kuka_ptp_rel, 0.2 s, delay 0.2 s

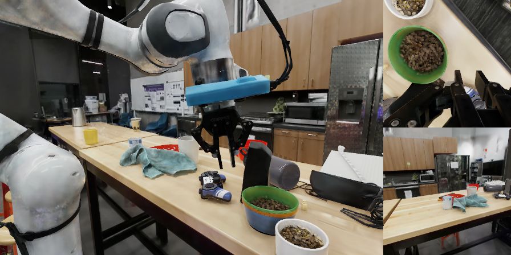R joints -12 -47 -36 -146 -28 111 -59, 227 -317 150, 8 -11 -99, -47 87 -14, 24. Camera -168 -470 295, 84 51 -15, 52 -86 -4

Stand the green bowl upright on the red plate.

PTP_REL {A1 -0.18, A2 0.14, A3 0.17, A4 -0.14, A5 0.15, A6 0.20, A7 0.11}
GRIP(24.3)
